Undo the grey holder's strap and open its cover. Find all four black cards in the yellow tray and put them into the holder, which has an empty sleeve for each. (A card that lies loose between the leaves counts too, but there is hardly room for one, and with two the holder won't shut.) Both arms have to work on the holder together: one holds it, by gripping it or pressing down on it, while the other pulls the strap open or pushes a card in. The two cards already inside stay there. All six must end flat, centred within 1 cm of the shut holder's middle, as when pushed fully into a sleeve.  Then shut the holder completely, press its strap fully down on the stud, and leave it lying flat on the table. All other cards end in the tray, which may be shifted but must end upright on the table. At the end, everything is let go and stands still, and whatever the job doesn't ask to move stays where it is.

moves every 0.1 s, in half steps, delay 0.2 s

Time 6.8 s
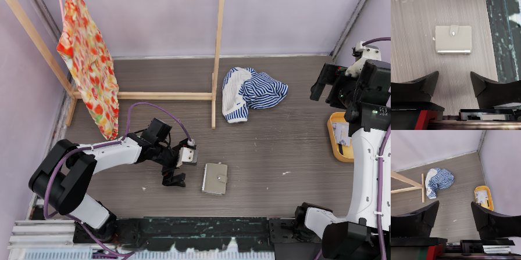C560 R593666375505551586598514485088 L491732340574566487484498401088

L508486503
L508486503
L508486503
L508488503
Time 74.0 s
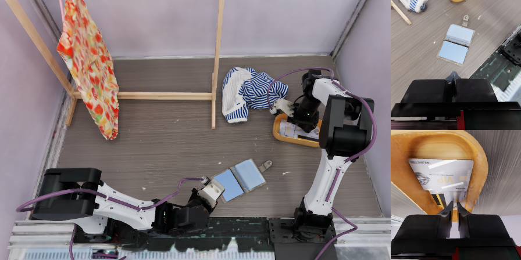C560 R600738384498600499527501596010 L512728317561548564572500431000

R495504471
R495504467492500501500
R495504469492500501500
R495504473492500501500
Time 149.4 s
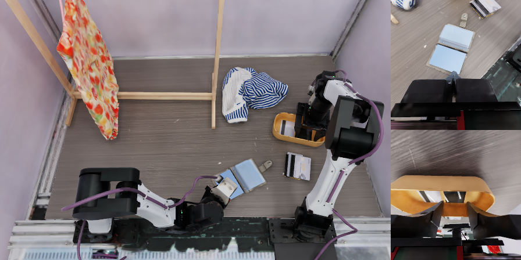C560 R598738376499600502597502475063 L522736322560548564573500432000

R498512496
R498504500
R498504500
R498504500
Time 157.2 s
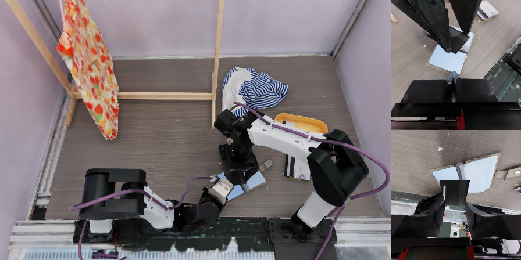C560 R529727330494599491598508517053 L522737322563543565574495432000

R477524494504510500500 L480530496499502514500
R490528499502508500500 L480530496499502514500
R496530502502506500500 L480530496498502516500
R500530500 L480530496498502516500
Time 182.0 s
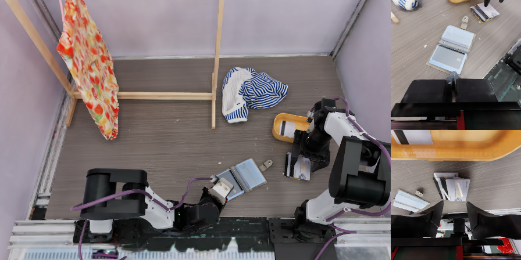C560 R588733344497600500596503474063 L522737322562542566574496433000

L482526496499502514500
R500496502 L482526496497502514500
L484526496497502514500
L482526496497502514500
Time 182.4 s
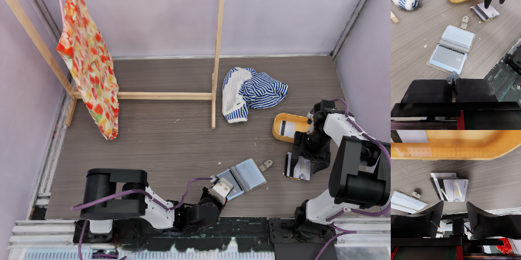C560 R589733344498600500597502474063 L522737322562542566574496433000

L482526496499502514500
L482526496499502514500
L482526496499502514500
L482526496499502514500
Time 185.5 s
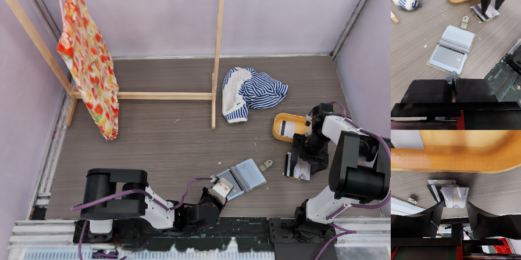C560 R590738345498600501597502475063 L522737323562542566574496433000

R498496500 L482526496499502514500
R498496500 L482526496497502514500
R498496502 L484526496497502514500
R500496502 L482526496499502514500
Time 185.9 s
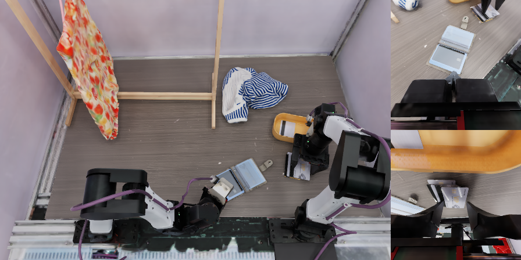C560 R590738345496600501597504475063 L522737323562542566574496433000

R500496504 L484526496499502514500
R500496504 L484526496499502514500
R501496506 L482526496497502514500
R501496506 L484526496497502514500
R501498506 L482526496499502514500
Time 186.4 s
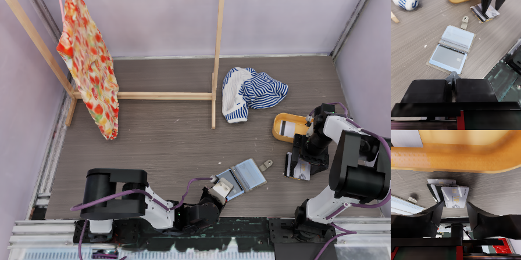C560 R590738345496600501597504475063 L522737323562542566574496433000

L484526496499502514500
L482526496497502514500
L482526496497502514500
R500500500500500498500 L484526496497502514500
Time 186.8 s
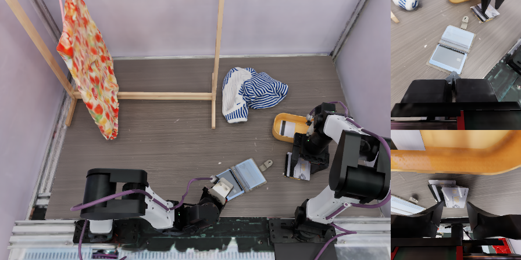C560 R590738345496600501597504475063 L522737323562542566574496433000

L484526496499502514500
L482526496499502514500
L484526496499502514500
L484526496497502514500
L484526496497502514500
L482526496497502514500
L482526496499502514500
L482526496499502514500
L482526496497502514500
L484526496497502514500
L482526496499502514500
L482526496499502514500
L484526496497502514500
L484526496497502514500
R498502498500500498487 L482526496497502514500
R498500498500500498487 L484526496497502514500
R498500498500500498490 L484526496497502514500
L482526496497502514500
L482526496497502514500
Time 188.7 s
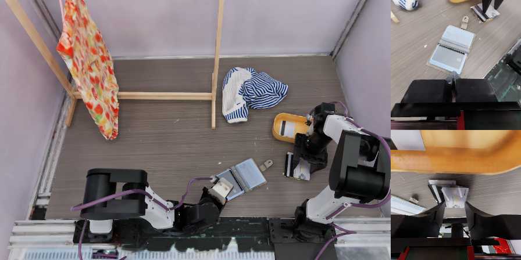C560 R590738345496600501597504475053 L522737323562542566574496433000

L484526496497502514500
R500494500504500498500 L484526496499502514500
R502488504508500499500 L482526496497502514500
R500472500502500498500 L482526496497502514500
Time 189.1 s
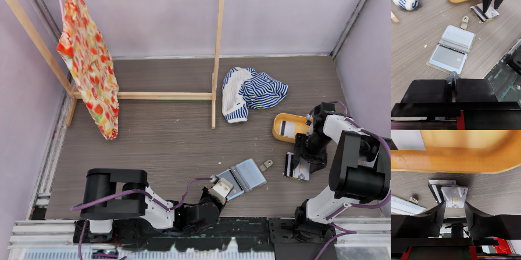C560 R590738346497600502597503475051 L522737323562542566574496433000

R500460496494500497500 L484526496497502514500
R500500500500500500500 L484526496499502514500
R500500500500500500500 L484526496497502514500
R502506504 L484526496497502514500
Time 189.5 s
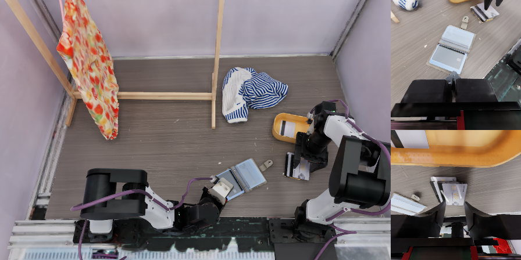C560 R589734345498600502597503475050 L522737323562542566574496433000

R502504502 L482526496497502514500
R502504502 L484526496497502514500
R502504502 L482526496497502514500
R500506504500502500513 L484526496497502514500
R499508506498502500513 L484526496497502514500
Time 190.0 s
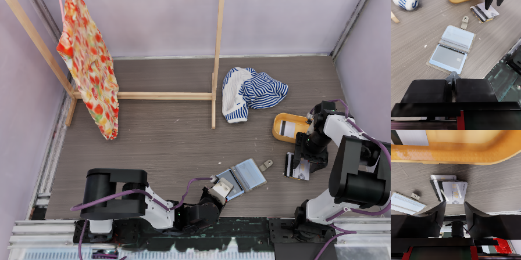C560 R589735345498600502597503475050 L522737323562542566574496433000

R499508506500502500510 L484526496497502514500
R499508506 L484526496497502514500
R501514506 L484526496497502514500
R501518506 L484526496497502514500
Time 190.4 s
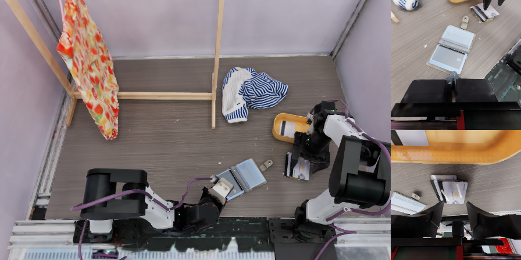C560 R589735345498600502597503475063 L522737323562542566574496433000

R500524504 L484526496499502514500
R500528502 L482526496497502514500
R500524500 L484526496497502514500
R500518502 L484526496497502514500
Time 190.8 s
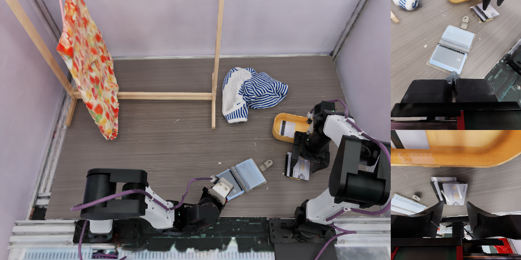C560 R589736345498600503597503474063 L522737323562542566574496433000

R500514504 L484526496497502514500
R500512502 L484526496497502514500
R500512500 L484526496497502514500
R500512500 L484526496497502514500
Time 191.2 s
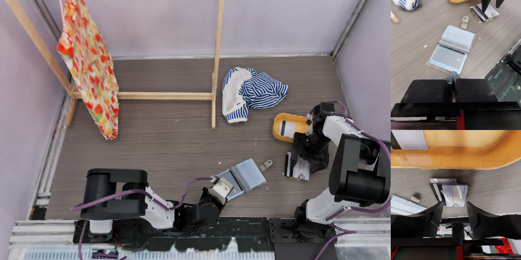C560 R589737346498600503597503474063 L522737323562542566574496433000

R500512500 L484526496497502514500
R500508500 L484526496497502514500
L484526496497502514500
L484526496497502514500
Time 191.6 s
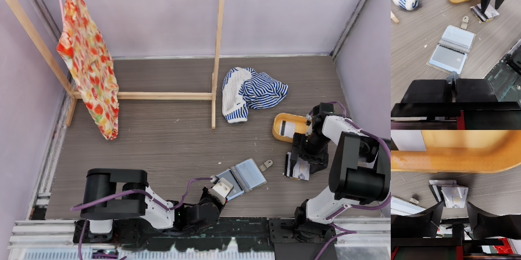C560 R589738346498600502597503474063 L522737323562542566574496433000

L484526496497502514500
L484526496497502514500
L484526496497502514500
R500498500498500496500 L484526496497502514500
R500496500497500492500 L484526496497502514500
R500496500497500494500 L484526496497502514500
L482526496497502514500
L484526496497502514500
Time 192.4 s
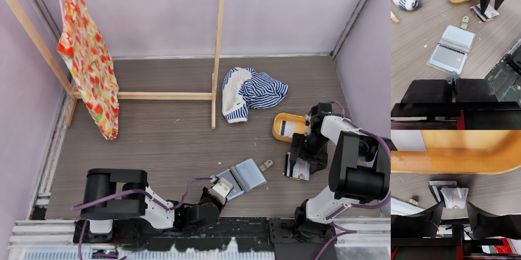C560 R589738346500600502597501475063 L522737323562542566574496433000

L484526496497502514500
L484526496497502514500
L484526496497502514500
L484526496497502514500
L484526496497502514500
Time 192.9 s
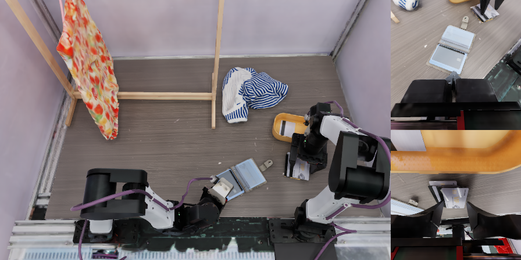C560 R589738346501600501597500475063 L522737323562542566574496433000

R502498504 L484526496497502514500
R502498504 L484526496497502514500
R502498504 L484526496497502514500
R502498504 L484526496497502514500
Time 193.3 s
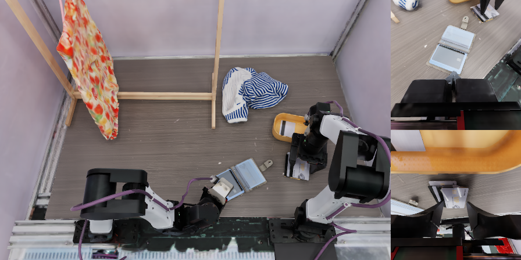C560 R589738346501600501597499474063 L522737323562542566574496433000

L482526496497502514500
R502498504502500496500 L484526496497502514500
R502498502501500494500 L484526496497502514500
L484526496497502514500
L484526496497502514500
L484526496497502514500
L484526496497502514500
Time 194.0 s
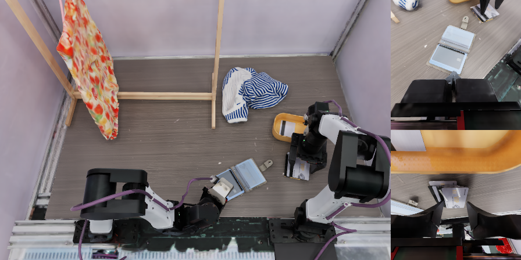C560 R589738346503600500597497475063 L522737323562542566574496433000

L484526496497502514500
L484526496497502514500
L484526496497502514500
L482526496497502514500
L484526496497502514500
L484526496497502514500
L484526496497502514500
L484526496497502514500
L484526496497502514500
R500498500500500500487 L484526496497502514500
R500498500500500500487 L484526496497502514500
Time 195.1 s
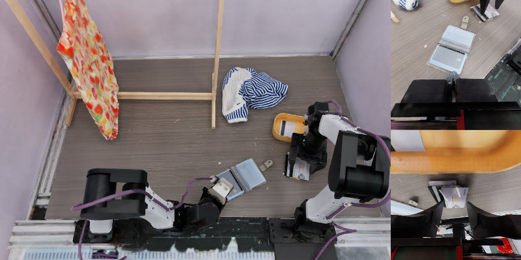C560 R589738346503600500597497474063 L522737323562542566574496433000

R500498500500500500490 L484526496497502514500
L484526496497502514500
L484526496497502514500
L484526496497502514500
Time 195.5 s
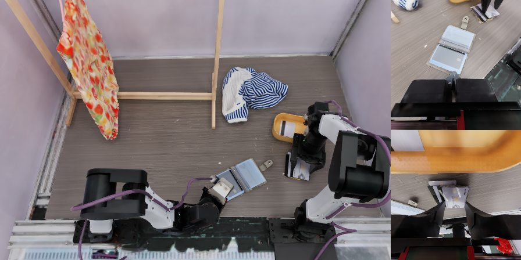C560 R589738345503600500597497474053 L522737323562542566574496433000

R500494504504500500500 L482526496497502514500
R499490508508500499500 L484526496497502514500
R499482508508500501500 L484526496497502514500
R497478508508500503500 L484526496497502514500
R496472502501500508500 L484526496497502514500
R496468498497500514500 L484526496497502514500
R496472498497498514500 L484526496497502514500
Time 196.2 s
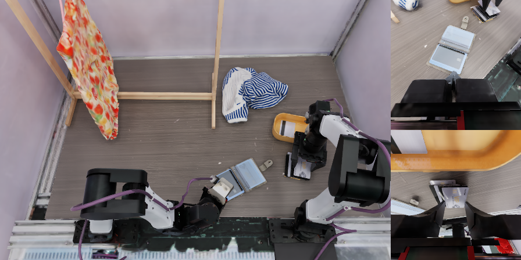C560 R590736346505600503596496474053 L522737323562542566574496433000

R494482497497498514500 L484526496497502514500
R492492495499498512500 L484526496497502514500
R492496497499498510500 L484526496497502514500
R494496499501500508500 L484526496497502514500
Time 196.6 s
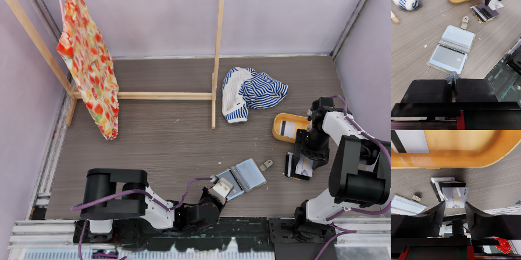C560 R590733347503600502597497474053 L522737323562542566574496433000

R494496501501500508500 L484526496497502514500
R496496502501500506500 L484526496497502514500
R496498504 L484526496497502514500
R498498504 L484526496497502514500
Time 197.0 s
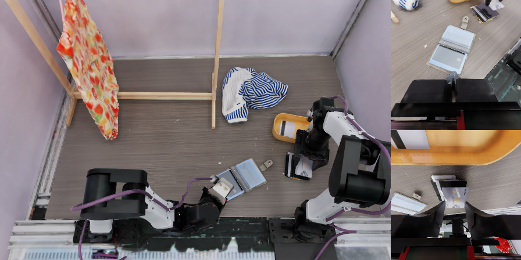C560 R590732346501600501597499474053 L522737323562542566574496433000

L484526496497502514500
L484526496497502514500
L484526496497502514500
L484526496497502514500
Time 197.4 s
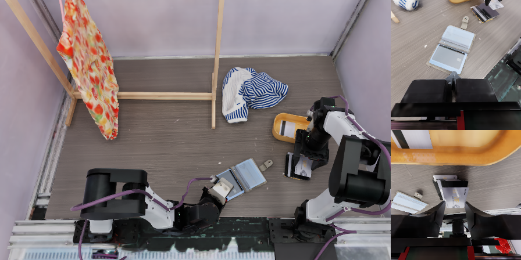C560 R589732346499600501597501475053 L522737323562542566574496433000

L484526496497502514500
R500470518500464500500 L484526496497502514500
R500438536500426500500 L484526496497502514500
R506436565500392500500 L484526496497502514500
R506458579498374500500 L484526496497502514500
R508496577488366499500 L484526496497502514500
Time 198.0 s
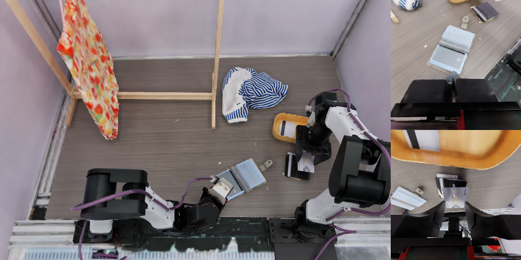C560 R591726351500600504600501490053 L522738323562542566574496433000

R510516579482362498500 L484526496497502514500
R513518590486360499500 L484526496497502514500
R512512600490358499500 L484526496497502514500
R510526585492372501500 L484526496497502514500
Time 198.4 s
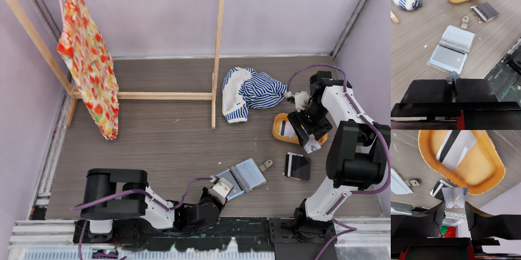C560 R593721366499600504588499548053 L522737323562542566574496433000

R505542571492388501500 L484526496497502514500
R496572536490422501500 L484526496497502514500
R492590515490450501500 L484526496497502514500
R487596505492472501500 L484526496497502514500
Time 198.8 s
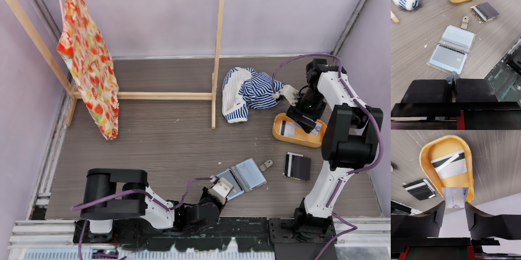C560 R597723380498600503548499587053 L522737323562542566574496433000

R486604497494484501500 L484526496497502514500
R484584494494490503500 L484526496497502514500
R484562494496494502500 L484526496497502514500
R486540497496494502500 L484526496497502514500
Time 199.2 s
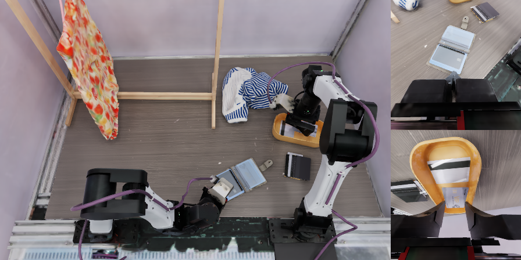C560 R597734381498600500535501594053 L522738323562542566574496433000

R485534492496496502500 L484526496497502514500
R485534486494496503500 L484526496497502514500
R483534484492496503500 L484526496497502514500
R485530484492496503500 L484526496497502514500
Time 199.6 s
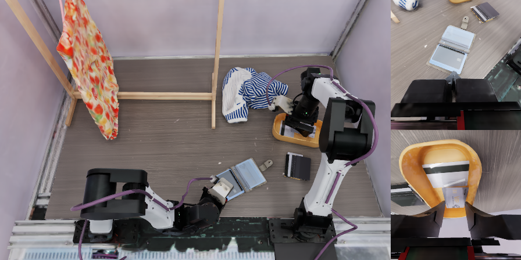C560 R597735383498600502535499594053 L522737323562542566574496433000

R489522489494498501500 L484526496497502514500
R495510493 L484526496497502514500
L484526496497502514500
L484526496497502514500
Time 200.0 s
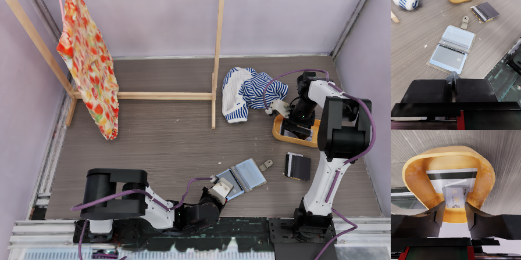C560 R595739381498600498533503594053 L522737323562542566574496433000

L484526496497502514500
L484526496497502514500
L484526496497502514500
L484526496497504514500
R500498500500500500507 L484526496497502514500
R500498500500500500507 L484526496497502514500
R500498500500500500506 L484526496497502514500
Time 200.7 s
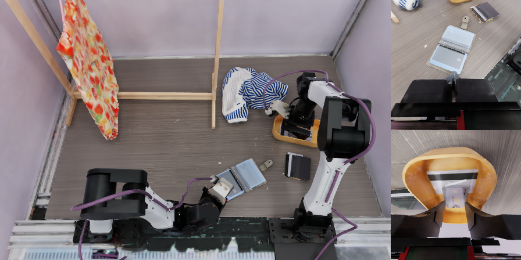C560 R595739381497600498533503594054 L522737323562542566574496433000

L484526496497502514500
L484526496497502514500
L484526496497502514500
R501472506508500499500 L484526496497502514500
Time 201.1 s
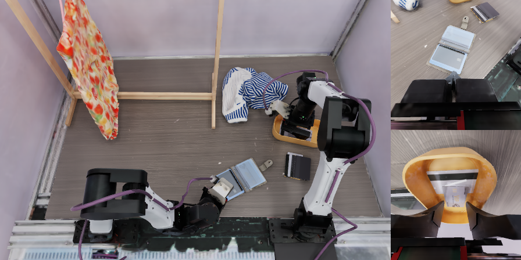C560 R595739381497600498533503594059 L522737323562542566574496433000

R503446512516500498500 L484526496497502514500
R502412504516500498500 L484526496497502514500
R499384492514502497500 L484526496497504514500
R495406467506528499500 L484526496497504514500
R493436451502554500500 L484526496497504514500
R490472439498576502500 L484526496497502514500
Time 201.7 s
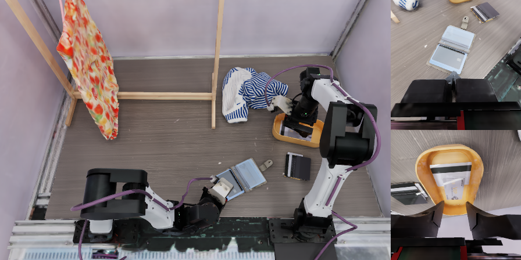C560 R595728380498600505534496594059 L522737323562542566574496433000

R488494424496588504500 L484526496497502514500
R487506412494594503500 L484526496497502514500
R489506414496598502500 L484526496497504514500
R492504423500602500500 L484526496497502514500
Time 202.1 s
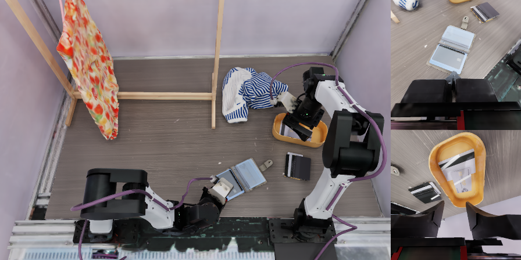C560 R593726370498600503564499577059 L522737323562542566574496433000

R491504429502602498500 L484526496497502514500
R495506433504604498500 L484526496497502514500
R498508436504604496500 L484526496497504514500
R498508436504604496500 L484526496497504514500
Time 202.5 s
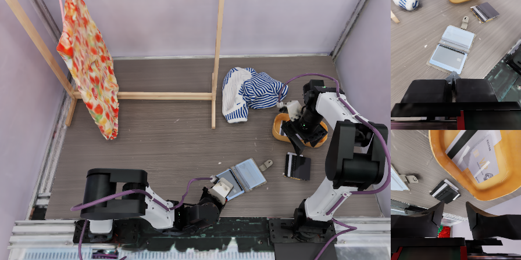C560 R590727358497600500588503547059 L522737323562542566574496433000

R498510438502604496500 L484526496497502514500
R499522450502590496500 L484526496497502514500
R500536460504578496500 L484526496497502514500
R502530482504554496500 L484526496497502514500
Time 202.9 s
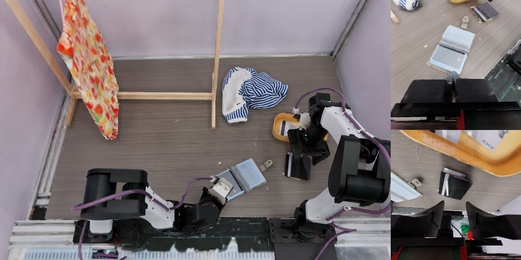C560 R588729345497600499600503503059 L522737323562542566574496433000

R506518499506534497500 L484526496497504514500
R510502517509520495500 L484526496497502514500
R512500519509512495500 L484526496497502514500
R511498513507508495500 L484526496497504514500
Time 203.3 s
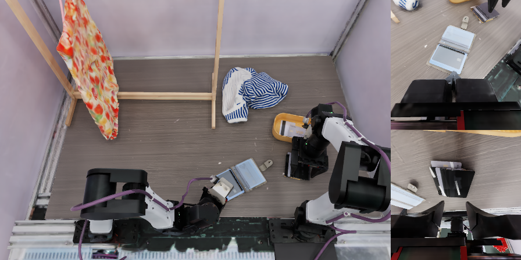C560 R587733340497600498598503479059 L522737323562542566574496433000

R511498511505506494500 L484526496497504514500
R511498509504506496500 L484526496497502514500
R509498507502504496500 L484526496497502514500
R508498505 L484526496497502514500
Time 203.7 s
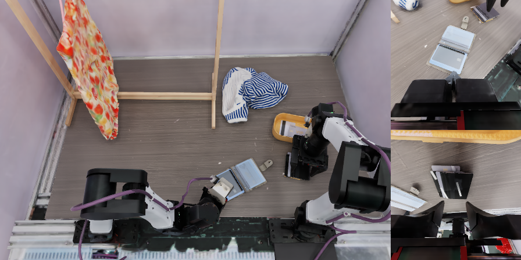C560 R587733341497600500597503475059 L522737323562542566574496433000

R504498502 L484526496497504514500
R502498502 L484526496497504514500
L484526496497504514500
L484526496497502514500
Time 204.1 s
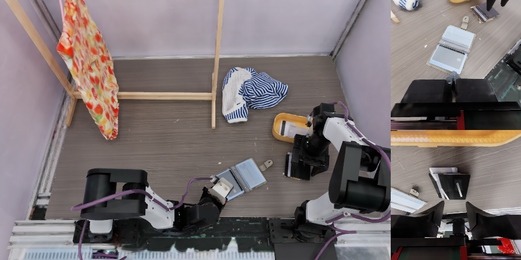C560 R588733342498600501596502474059 L522737323562542566574496433000

L484526496497502514500
L484526496497502514500
R502506502502498500505 L484526496497504514500
R506514503502498500505 L484526496497504514500
R506518501 L484526496497504514500
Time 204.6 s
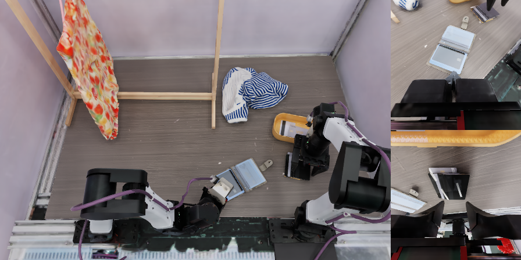C560 R588733342499600501596501474060 L522737323562542566574496433000

R506524497 L484526496497502514500
R505526490 L484526496497502514500
R503530486494498503500 L484526496497502514500
R502532484494496503500 L484526496497502514500
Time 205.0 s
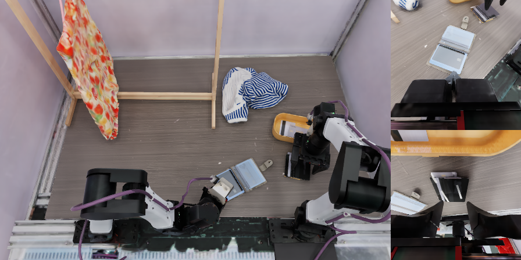C560 R589734344500600505596502474064 L522737323562542566574496433000

R502532484492496503500 L484526496497504514500
R500526484492496503500 L484526496497504514500
R500522484492498503500 L484526496497504514500
R498518484494498503500 L484526496497502514500
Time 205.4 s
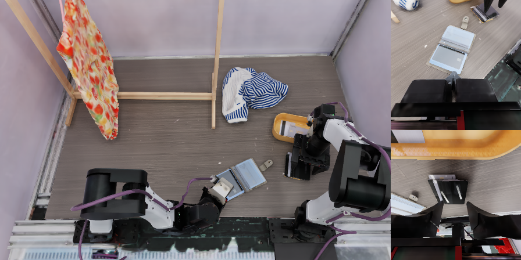C560 R589736344500600504597502474064 L522737323562542566574496433000

R498516484494498503500 L484526496497502514500
R498516482492498503500 L484526496497502514500
R498514484492498503500 L484526496497504514500
R497510490494498503500 L484526496497504514500
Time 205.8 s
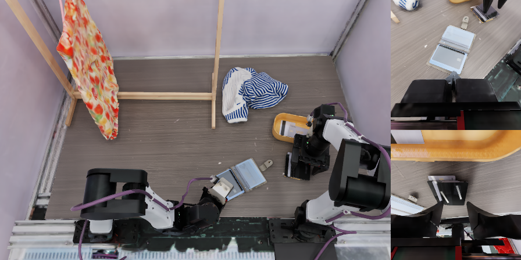C560 R590737344500600504597502474064 L522737323562542566574496433000

R499504494 L484526496497504514500
L484526496497502514500
L484526496497502514500
L484526496497502514500
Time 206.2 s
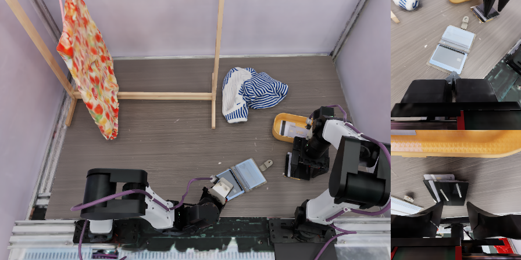C560 R590738342499600501597502475064 L522737323562542566574496433000

L484526496497504514500
L484526496497504514500
R498500498500500500486 L484526496497504514500
R498500498500500500486 L484526496497502514500
R500500498500500500490 L484526496497502514500
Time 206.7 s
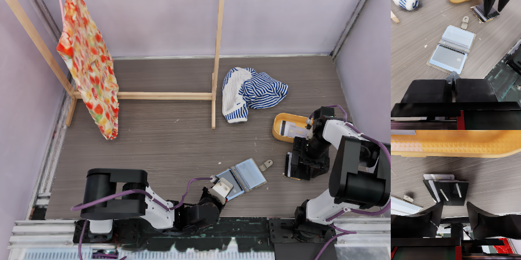C560 R590738342498600501597502475062 L522737323562542566574496433000

L484526496497502514500
L484526496497504514500
L484526496497504514500
R502494504504500498500 L484526496497504514500
R501490506506502497500 L484526496497504514500
R501482508508502497500 L484526496497502514500
R503474510508502497500 L484526496497502514500
